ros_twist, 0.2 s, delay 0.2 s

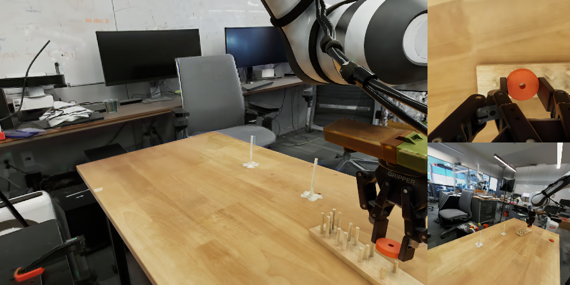R 597 -199 79, -11 1 -99, 19 98 -1, 36. Camera 210 -357 357, 50 81 -31, 84 -54 -7

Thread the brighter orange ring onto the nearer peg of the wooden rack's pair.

twist: {linear: {x: 0.000, y: 0.000, z: 0.000}, angular: {x: 0.01, y: -0.01, z: -0.01}}
gripper: {position: 0.000}
